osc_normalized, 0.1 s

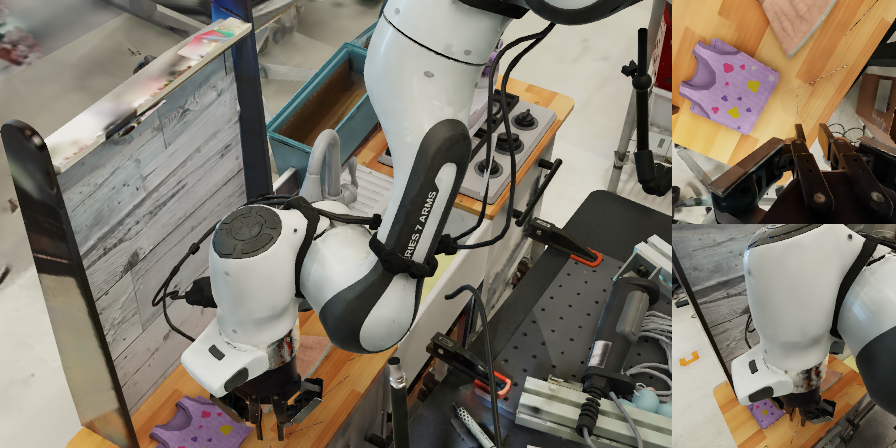R 480 308 79, 0 -3 -100, -81 -59 2, 22. Camera -5 795 1050, 45 -58 -68, -79 -62 0

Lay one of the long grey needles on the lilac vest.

[0.003, -0.002, -0.053, 0.000, 0.000, 0.000, 0.51]
